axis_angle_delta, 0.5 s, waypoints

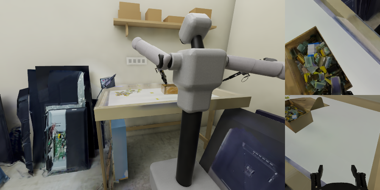R 257 -531 146, 71 39 -58, 48 -88 0, 70. L 432 1 113, -17 -36 -92, -78 62 -9, 23. Camera -667 509 314, 94 -22 -27, -23 -97 0

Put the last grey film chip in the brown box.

right gripper: 7.0
left position: 0.3 -7.8 -3.0; rotation: 0.00 0.65 0.76 7.7; gripper: 1.2
